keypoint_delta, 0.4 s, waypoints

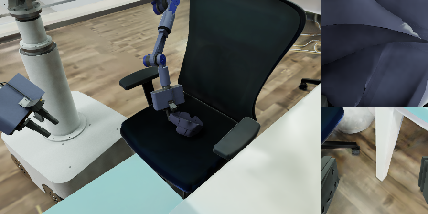R -299 479 488, 70 70 -11, -15 -1 -99, 41. L 58 820 900, 18 91 -37, -90 0 -44, 18. Camera 1353, 0 64 77, 100 0 0

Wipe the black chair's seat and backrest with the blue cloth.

R500500501500501505499501496 L498506501518498507486498492
